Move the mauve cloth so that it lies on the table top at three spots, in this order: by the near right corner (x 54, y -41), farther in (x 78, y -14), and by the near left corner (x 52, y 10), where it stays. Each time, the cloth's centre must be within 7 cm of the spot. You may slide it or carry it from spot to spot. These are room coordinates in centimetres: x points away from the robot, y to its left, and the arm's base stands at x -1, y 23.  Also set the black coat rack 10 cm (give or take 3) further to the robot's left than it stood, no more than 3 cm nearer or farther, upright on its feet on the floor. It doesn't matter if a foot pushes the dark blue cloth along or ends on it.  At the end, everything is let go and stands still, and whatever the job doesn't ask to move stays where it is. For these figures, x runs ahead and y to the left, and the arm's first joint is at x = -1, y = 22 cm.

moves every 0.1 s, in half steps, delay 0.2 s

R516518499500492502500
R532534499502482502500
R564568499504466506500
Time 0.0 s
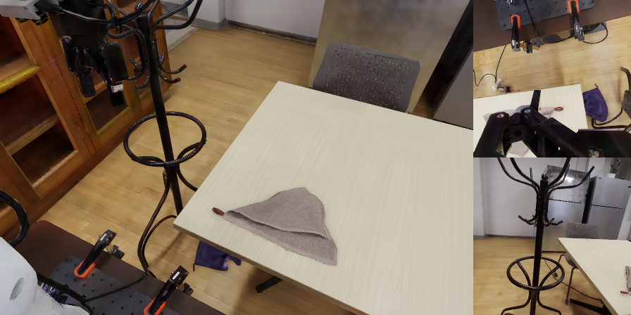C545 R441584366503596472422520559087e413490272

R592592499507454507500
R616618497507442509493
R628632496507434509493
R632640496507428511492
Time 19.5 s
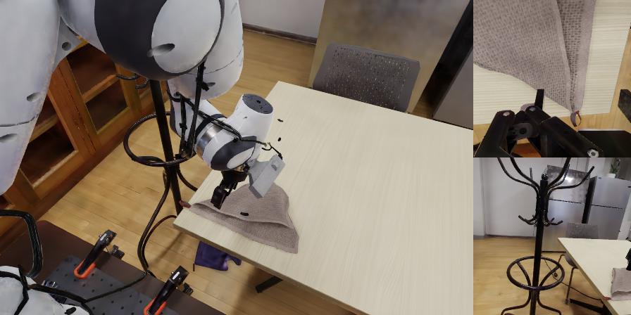C545 R491679388477597506451494413080e473521327

R429546638523514534500e513582559
R425542642525514534500e511586557
R421538645527516534500e507588558
R421534645529516534500e504588556
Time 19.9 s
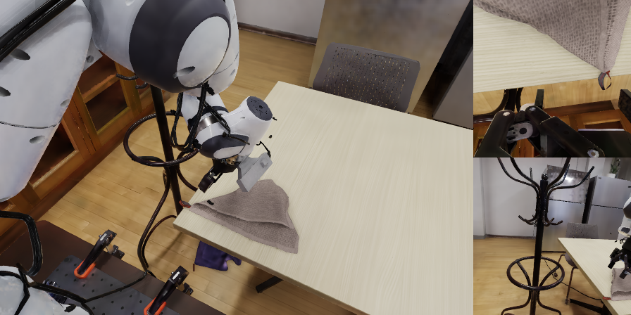C545 R478681406461590518446494416080e474529333

R421530645531518534500e500590554
R425526642531520532500e498590552
R429522640530520530500e496590548
R435520636530522530500e494588547
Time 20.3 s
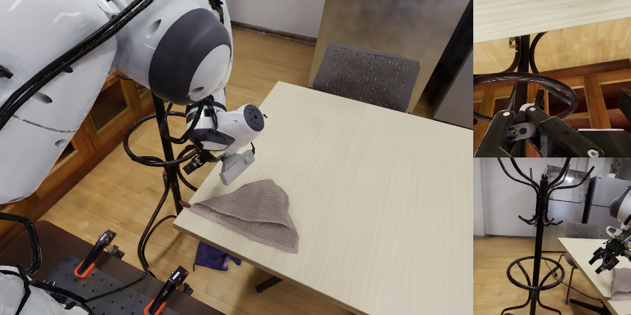C545 R464681426448578535440496420080e473537340

R440518629528522528500e491586543
R447516621528522524500e491584541
R457516610526522522500e489580537
R464518599524522518500e489576533
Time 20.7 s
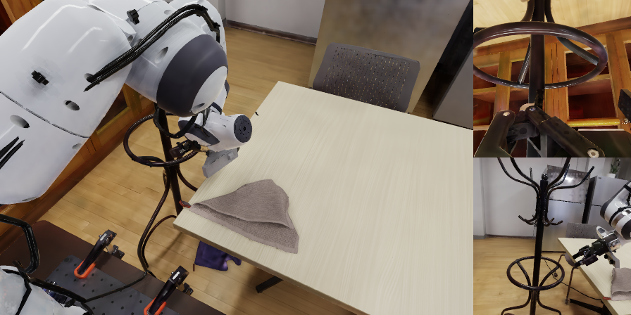C545 R452678445441561553432498427080e472545345

R473520586519520517500e488572529
R480522574515518513500e488566527
R485526559513514511500e490560523
R492530545509512507500e491552519
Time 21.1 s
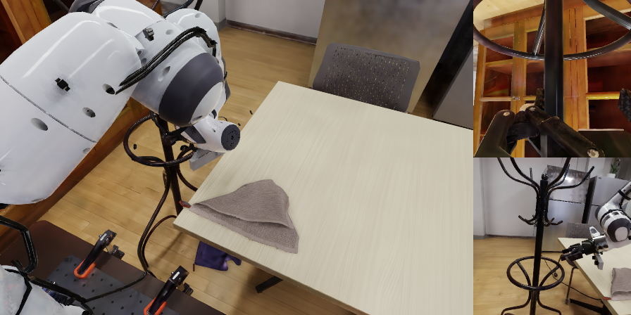C545 R445674460442547566425500434080e470551348

R496534530504508504500e493546517
R501538516e495538512
R503538508
R502538502
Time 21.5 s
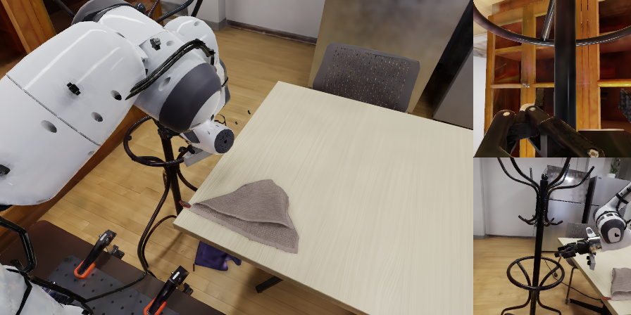C545 R442673466444540572421500438080e470554350

R502538500
R500540500
R502538500
R502530500
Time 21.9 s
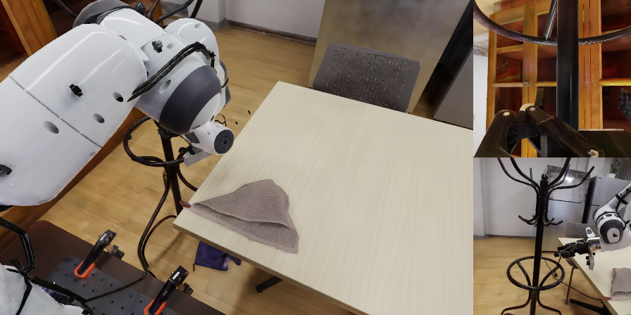C545 R443673467444540573421500439080e470556350

R504518500
R504506500
hold
R502496498
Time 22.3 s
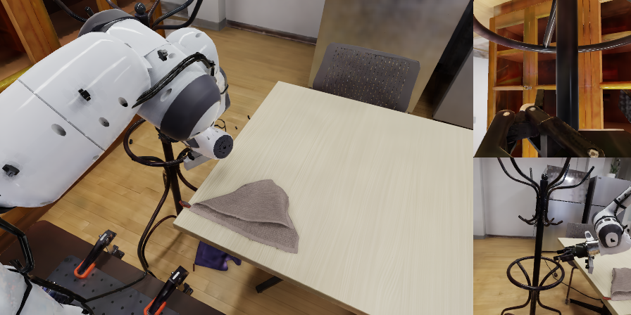C545 R442678467444540573421499439080e469559351

R500496496
R500498494
R500498494
R500498494
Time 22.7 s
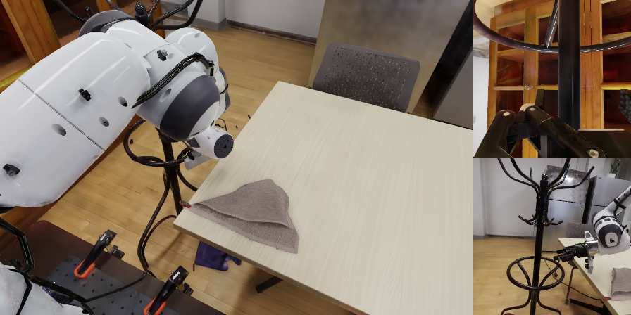C545 R443678468445540573421500439080e469559351

R500496494
R500496494
R498496494
R498498494
R498498494
R498500494
R498500496
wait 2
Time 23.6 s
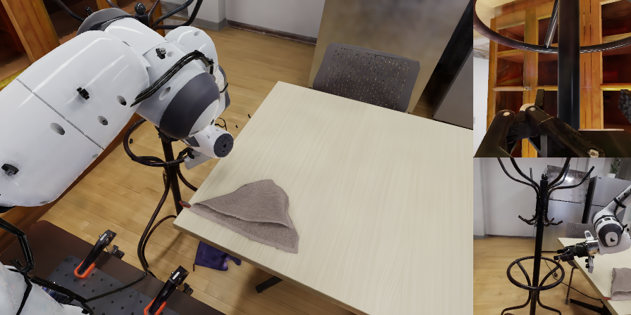C545 R443678467445541572421500439080e469559351

hold
R493502511
R485502519
R471506538
R462510557
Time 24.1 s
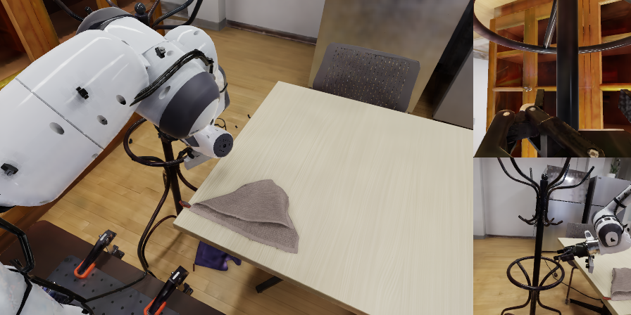C545 R442678467444541572421500439080e468558352

R452514580
R445522595
R445530597
R451536594
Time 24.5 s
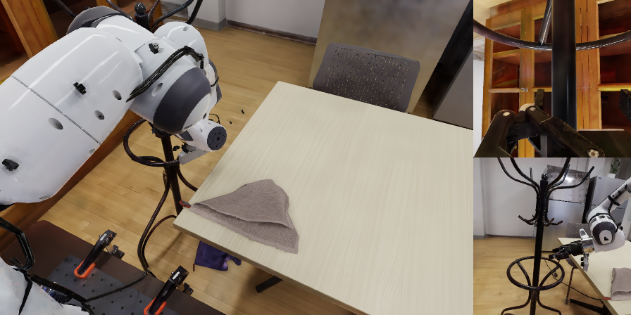C545 R436676472443542571422499438080e464559354

R466536581504506502500
R481536570504506502500
R500532550504506502500
R511528535504506502500
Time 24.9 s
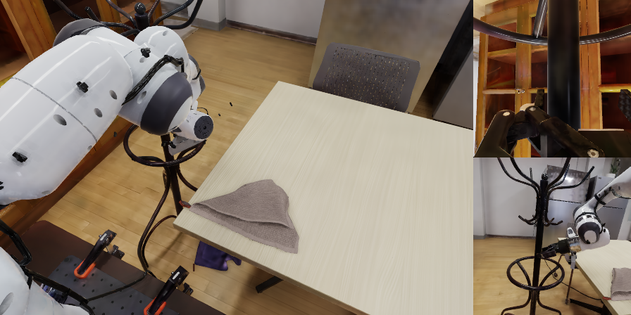C545 R426677483443543570422499437080e456565359

R518524523504506502500
R518522519502506502500
R515520515
R513518515
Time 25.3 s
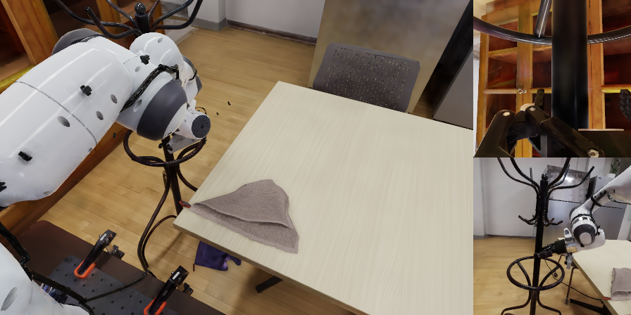C545 R425679486443542571422500438080e454569360

R511516513
R507510511
R503502510
R499496508
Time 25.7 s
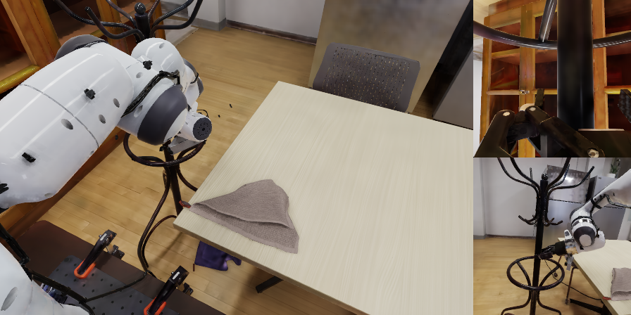C545 R427681487444542572421499439080e454572360

R498492506
R498494502
R498496498
R500498496
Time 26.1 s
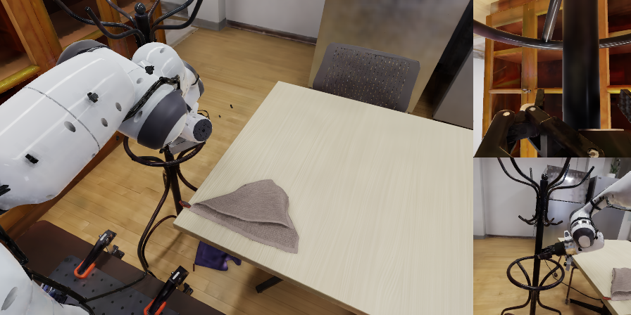C545 R427682488445541573420500440080e454574360

R500500496
R500500496
R500500496
R500500496
R500500496
R500500496
R500500496
R500500496
R500500496500498500460
R500500496500498500460
R500498496500498500460
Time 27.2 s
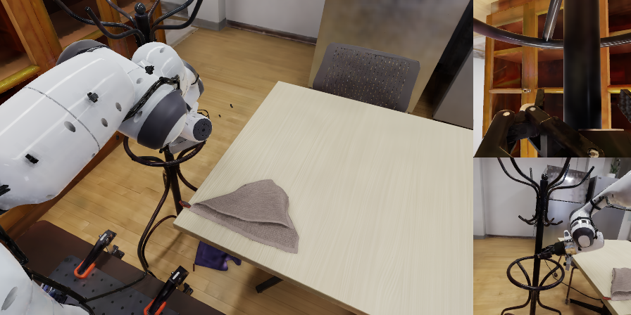C545 R427681488445541573420500440078e453574361

R500498496500500500460
R500498498500500500460
R502496498500500500460
R498498498500500500463
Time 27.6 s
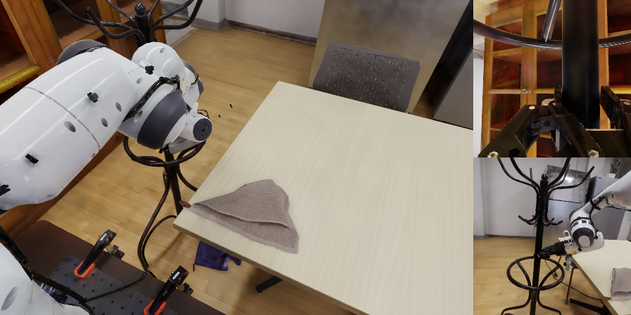C545 R427682488445541572420500439041e453574361

R498498498500500500463
R498498498500500500463
R498498498
R498498498
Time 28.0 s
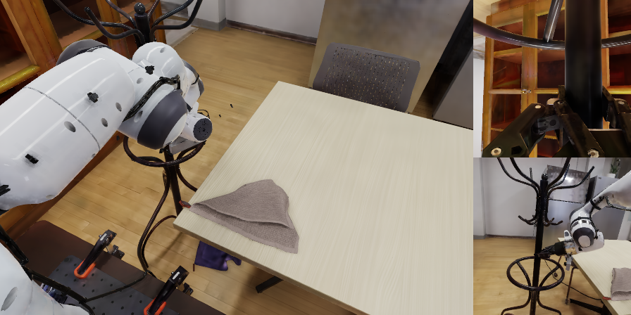C545 R427682488445542572420500439037e454573360

R498498498
R498498498
R498482500
R498468502
R498468502
R498468504
R501468508
R501468512
R501468512
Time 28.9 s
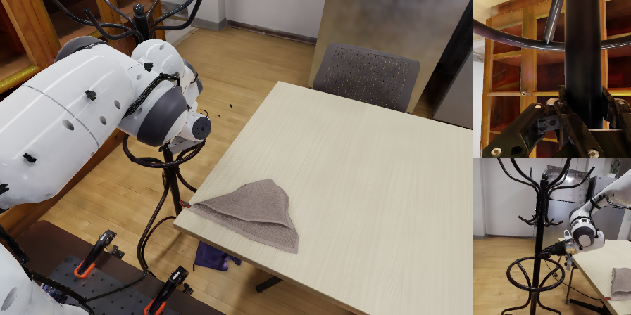C545 R427682487445543572421500439037e454572360

R503468514504500504490
R503468514504500504490
R503468514504500504490
R503468516506500504490
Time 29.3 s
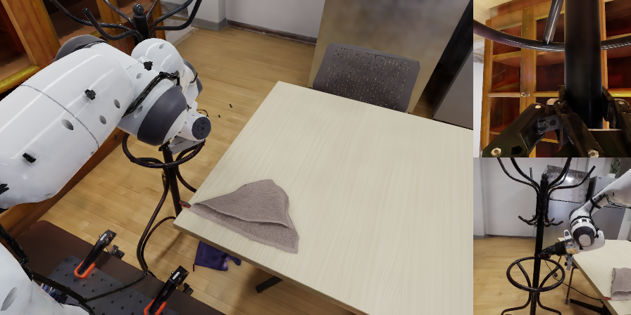C545 R427682487445544571421500439037e454572360

R503468516506500504490
R503468516506500504490
R501468516506500504490
R501468516506500504490
R499468516506500504490
R497468516506500504490
R495468516506500504490
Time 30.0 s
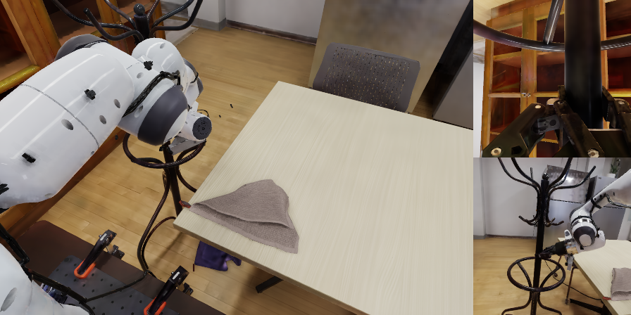C545 R427682486445544571420500439037e454571360

R493468517506500504490
R493468517506500504490
R493468517506500504490
R495468516506500504490
R495468516506500504490
R495468516506500504490
R495468516506500504490
R495468516506500504490
R495468516506500504490
R495468516506500504490
R493468517506500504490
R495460518506500504490
R498450522506500504490
R496446526506500504490
R492442531508500503490
R485448535506500506490
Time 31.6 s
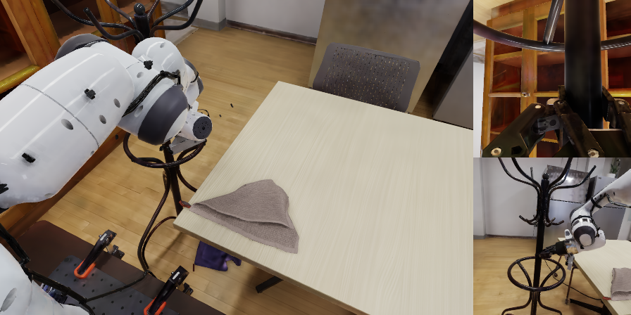C545 R428681487445544571420500439037e454571360

R473456538506500506490
R459464545506500506490
R448468552506500506490
R440470559506500506490
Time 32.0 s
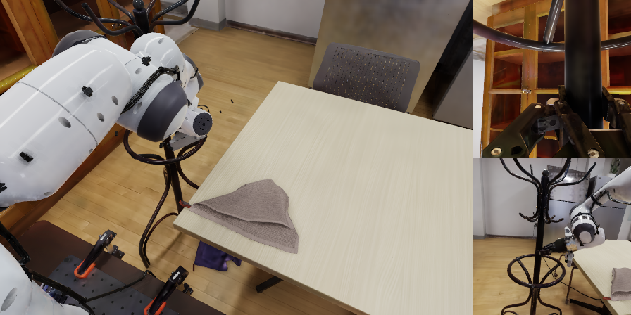C545 R427678488445543572421501439037e454569361

R437472567506502506490
R439476569506504506490
R441482571508506503490
R447488568508506503490
